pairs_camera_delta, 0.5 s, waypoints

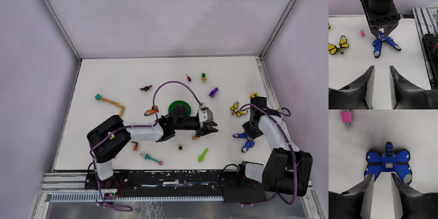R 409 118 954, 38 33 87, 34 82 -46, 28. L 220 76 859, 100 3 9, 2 88 -48, 22. Camera 968, -3 -48 -88

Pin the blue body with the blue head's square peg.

R: position x=-141 y=-138 z=+67 rotation rx=-9.8 ry=-11.7 rz=+11.2 grip=-1 | L: position x=+0 y=+0 z=+0 grip=-1
